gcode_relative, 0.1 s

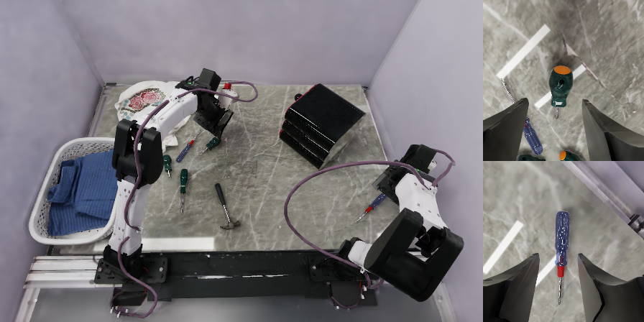R 214 -473 82, 34 -41 -84, -75 -66 2, 47. L 460 85 77, 28 -29 -91, -68 -74 3, 62. Camera -123 9 860, 50 -2 -86, -2 -100 2

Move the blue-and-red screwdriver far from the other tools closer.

T1 G91 G1 X-0.1 Y-1.0 Z-2.6 A0.3 B0.1 C-0.4 S46.8
T2 G91 G1 X0.6 Y-0.5 Z-1.5 A0.4 B0.3 C-0.3 S60.7
